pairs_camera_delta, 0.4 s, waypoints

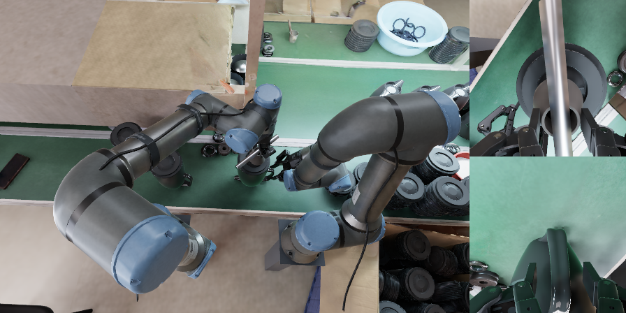R 164 68 1137, -64 37 67, 5 89 -45, 46. L 86 -20 979, -1 46 89, -57 -73 37, 42. Camera 1128, 1 -46 -89

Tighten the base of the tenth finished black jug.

R: position x=-2 y=+1 z=+2 rotation rx=+0.1 ry=+0.0 rz=-0.1 grip=-1 | L: position x=-4 y=+1 z=+2 rotation rx=+0.1 ry=-0.1 rz=-0.5 grip=-40
